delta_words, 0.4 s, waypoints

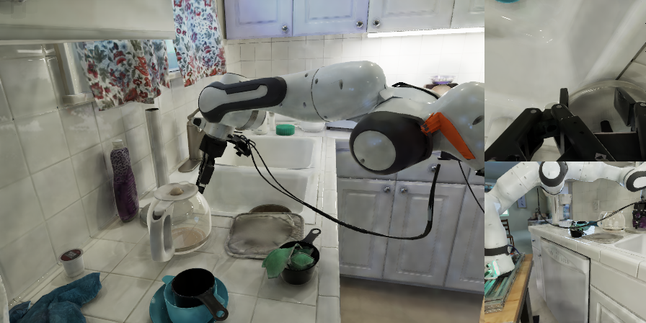R -148 404 871, -37 92 -9, 15 -3 -99, 46. Camera 464, -2 35 94, 100 5 0

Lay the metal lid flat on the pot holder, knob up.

R left 83 up 38 near 49 tipnear 4 cw 19 tipleft 8 open 1
